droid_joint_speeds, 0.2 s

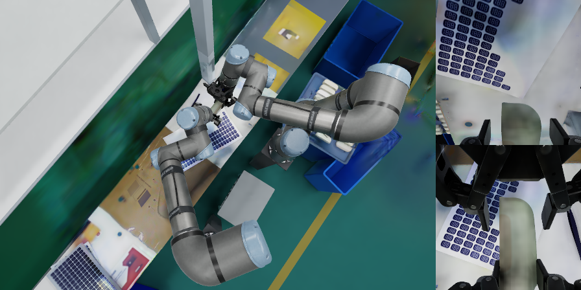R joints -77 -77 -130 -59 110 285, 376 -259 158, 0 35 -94, 100 -1 -1, 39. L joints -122 -103 -108 -46 69 236, 375 -203 156, -1 -42 -91, 100 -1 -1, 64. Camera 159 39 1256, 9 -12 -99, -80 -60 0

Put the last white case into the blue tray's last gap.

[-0.19, 0.17, -0.07, -0.18, -0.03, -0.06, 1.00, 0.21, 0.40, 0.07, -0.56, -0.05, 0.22, 0.24]
